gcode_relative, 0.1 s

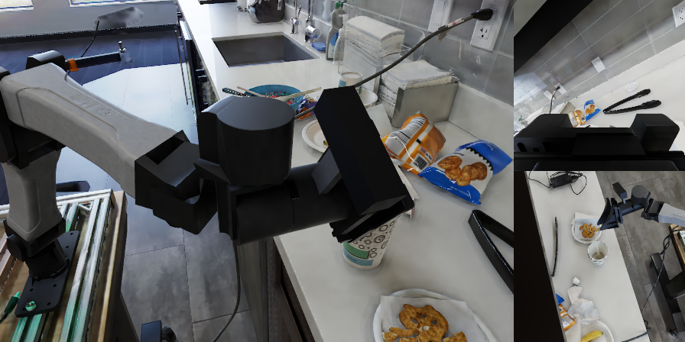R 519 -264 204, 99 12 -3, 9 -85 -52, 38. Camera 311 -540 445, 16 82 -56, 98 -22 -3

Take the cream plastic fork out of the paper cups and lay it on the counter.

G91 G1 X3.9 Y4.8 Z-5.4 A0.3 B0.7 C0.3 S37.7
